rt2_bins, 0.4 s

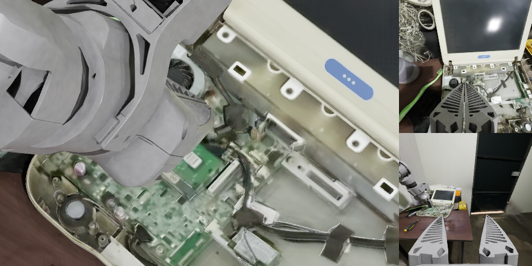R 361 -263 213, 94 0 -34, 1 -100 3, 119. L 704 62 34, 43 -6 -90, -15 -99 0, 0. Camera 447 -143 804, 30 23 -93, 60 -80 -1

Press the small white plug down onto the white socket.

0 128 128 128 128 128 128 3 128 131 133 128 128 128 255
